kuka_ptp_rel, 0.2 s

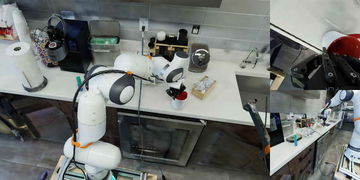R joints -3 19 -33 -109 11 126 107, 520 -341 104, -1 -2 -100, 53 -85 1, 7. Camera -344 -265 1112, 65 14 -75, 20 -98 0

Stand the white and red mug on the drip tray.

PTP_REL {A1 -0.12, A2 -0.18, A3 0.13, A4 -0.09, A5 -0.30, A6 0.04, A7 0.29}
GRIP(0.0)
